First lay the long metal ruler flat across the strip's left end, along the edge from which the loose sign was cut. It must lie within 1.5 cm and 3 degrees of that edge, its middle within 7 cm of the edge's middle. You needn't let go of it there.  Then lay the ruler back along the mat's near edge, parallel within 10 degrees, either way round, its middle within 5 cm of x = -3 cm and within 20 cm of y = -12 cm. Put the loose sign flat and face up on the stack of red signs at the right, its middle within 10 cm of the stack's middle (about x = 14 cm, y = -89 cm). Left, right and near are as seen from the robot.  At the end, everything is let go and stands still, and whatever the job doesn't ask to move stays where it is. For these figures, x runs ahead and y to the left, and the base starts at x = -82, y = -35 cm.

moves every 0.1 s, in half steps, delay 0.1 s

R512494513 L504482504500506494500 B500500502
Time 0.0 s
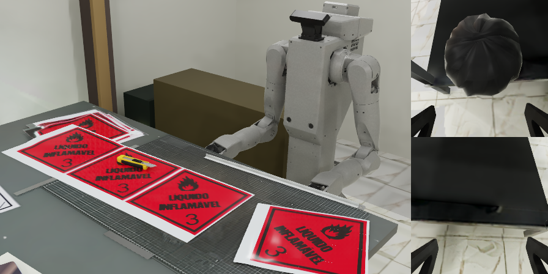C524 R475800766440561448427484566090e584771872 L584804669452563439429514569089e682771784 E500529

R524488527 L511462506501510489500
R540484545 L518440505499516487500
R547486555 L524432506499518484500
R549486555 L525434504498518483500
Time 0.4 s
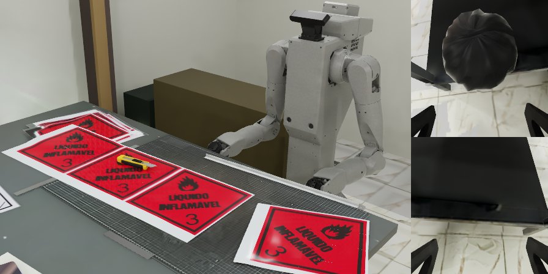C524 R480797771440561448427484566090e588770877 L585797672452568445436516575089e687769780 E500529

R550484552 L522434504498518483500
R549482555 L519432507498518483500
R551474557 L522426507496520487500
R532476536 L517444501499508487500
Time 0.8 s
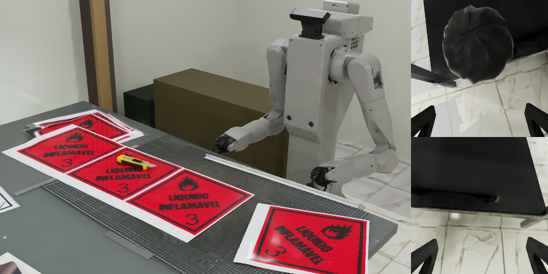C524 R490795782440561449427483566090e597766887 L589786675452573451449522583089e696764771 E500529

R534474532 L517446504502508485500e362520610
R540470542e539480543 L507440520507512483500e336542617
R545468548 L508428533510518481500e358540584
R553492557 L524410530508520476500e393524545
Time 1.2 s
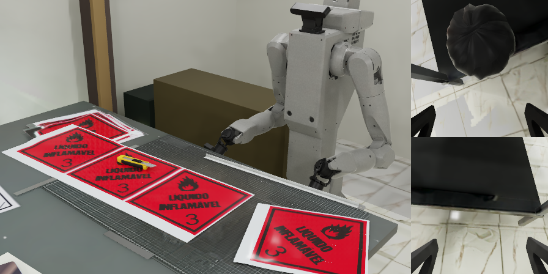C524 R496788789439560448427483566090e605758896 L591780675454576454458527587089e692760775 E500529

R556492557 L537396520506522473500e429512505
R554484554 L544394519504522472500e462502472
R552482553 L543398521504524472500e493494447
R552482553 L543400518503524473500e514488426
